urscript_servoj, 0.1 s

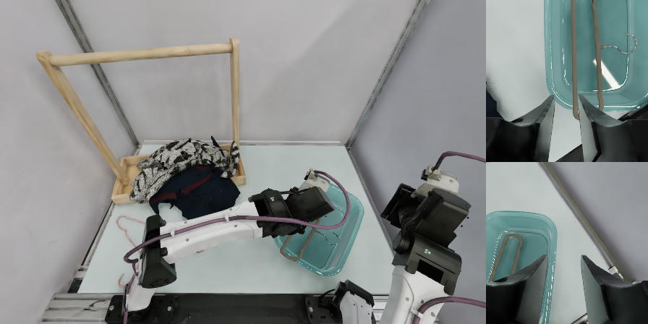R joints -35 40 60 -46 -2 -2, 192 -432 305, 77 -48 -43, -53 -85 0, 40. L joints -74 119 122 -55 -28 -26, 206 -163 239, 62 -39 -68, -59 -80 -7, 27. Camera -111 -7 825, 67 0 -74, 1 -100 0
servoj([-0.6155, 0.6956, 1.0541, -0.8064, -0.0421, -0.0265]) # right
rq_move(138) # right
servoj([-1.2880, 2.0855, 2.1366, -0.9528, -0.4915, -0.4461]) # left
rq_move(175) # left

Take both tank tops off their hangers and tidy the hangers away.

servoj([-1.2898, 2.0903, 2.1298, -0.9482, -0.4921, -0.4454]) # left
rq_move(172) # left
